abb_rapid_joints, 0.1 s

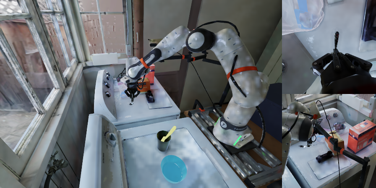R joints -60 43 16 -93 -3 131 -115, 480 -472 55, 6 14 -99, -93 36 0, 6. Camera 619 348 665, -21 -81 -55, -97 25 0
MoveAbsJ [-59.9,43.4,15.9,-92.6,-2.6,131.3,-115.4], vmax, fine, tool0;
g_MoveTo 6.0;

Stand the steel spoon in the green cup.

MoveAbsJ [-60.5,41.5,16.5,-93.6,-1.7,130.1,-114.9], vmax, fine, tool0;
g_MoveTo 0.0;
